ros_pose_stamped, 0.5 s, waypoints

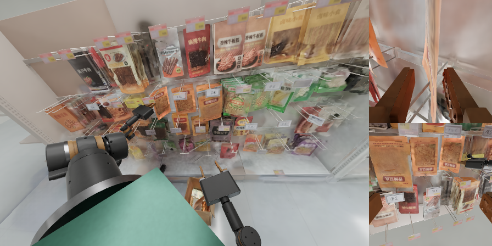R 378 271 799, 45 89 5, -89 45 -1, 72. L 460 884 900, 98 18 9, -18 98 0, 20. Base. Head 49 43. Camera 126 40 1356, 45 64 -62, 73 -66 -16
right_pose: {position: {x: 0.3776, y: 0.2707, z: 0.7992}, orientation: {x: -0.362, y: 0.587, z: 0.376, w: 0.618}}
right_gripper: {position: 0.0718}
left_pose: {position: {x: 0.4597, y: 0.8837, z: 0.9002}, orientation: {x: -0.063, y: 0.670, z: 0.067, w: 0.736}}
left_gripper: {position: 0.0200}
base: {forward: 0.0000, left: 0.0000, turn_left: 0.000}
head: {pan: 0.851, tilt: 0.751}

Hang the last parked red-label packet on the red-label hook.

left_pose: {position: {x: 0.4762, y: 0.8865, z: 0.9021}, orientation: {x: -0.063, y: 0.671, z: 0.067, w: 0.736}}
left_gripper: {position: 0.0201}
head: {pan: 0.849, tilt: 0.752}
